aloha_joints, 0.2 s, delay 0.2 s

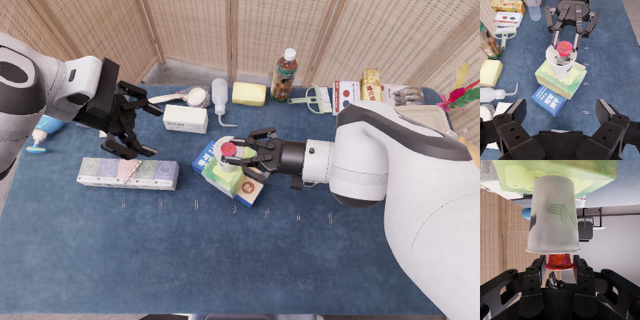R joints 26 17 -17 -131 99 104 -10, 512 47 229, 10 97 -21, -99 11 1, 34. L joints 24 -3 -12 -128 -44 112 74, 507 213 295, 6 -64 -76, -100 -10 0, 85. Camera 261 20 819, 36 2 -93, 11 -99 2
[0.414, -0.056, -0.210, -2.241, -0.774, 1.958, 1.283, 1.00, 0.454, 0.291, -0.305, -2.290, 1.724, 1.819, -0.181, 0.40]

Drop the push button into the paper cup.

[0.414, -0.056, -0.210, -2.241, -0.774, 1.958, 1.283, 0.99, 0.446, 0.334, -0.306, -2.249, 1.713, 1.782, -0.189, 0.57]
